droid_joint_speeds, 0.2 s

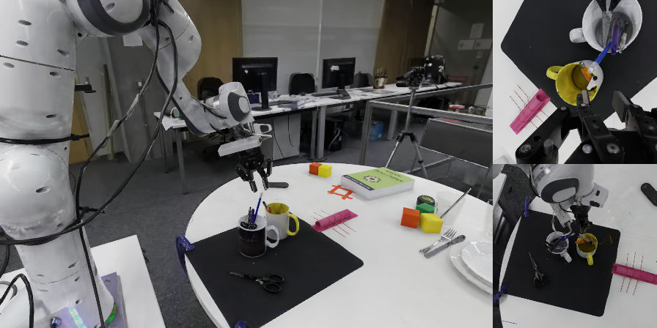R joints 3 15 16 -124 -35 135 2, 547 125 168, 12 -32 -94, -65 69 -32, 36. Camera 125 -579 576, 44 82 -37, 88 -48 -3

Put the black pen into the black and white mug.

[-0.01, 0.01, 0.01, 0.00, -0.02, 0.01, 0.01, 0.58]
